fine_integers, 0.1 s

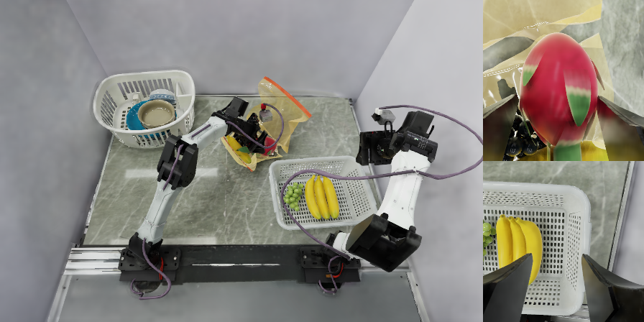R 270 -411 242, 60 7 -79, 11 -99 -1, 54. L 447 -83 65, 8 -78 -62, -93 -29 24, 87. Camera -174 12 962, 51 -2 -86, -1 -100 1
26973,-41075,24155,-29341,-1532,-9909,5418,44685,-8309,6471,19620,-12845,7165,8665

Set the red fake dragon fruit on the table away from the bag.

26964,-41084,24141,-29347,-1510,-9934,5490,44678,-9079,4540,19647,-12922,6925,8670
